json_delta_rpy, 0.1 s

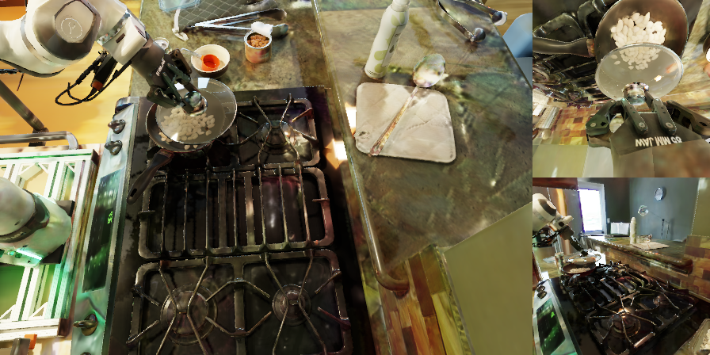R 416 211 186, 54 -16 -83, 29 96 0, 44. Camera 559 -309 798, 3 46 -89, 100 -5 0

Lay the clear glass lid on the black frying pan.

{"arm": {"position": {"x": -1.4, "y": 0.6, "z": -0.4}, "grip": 0.05}}
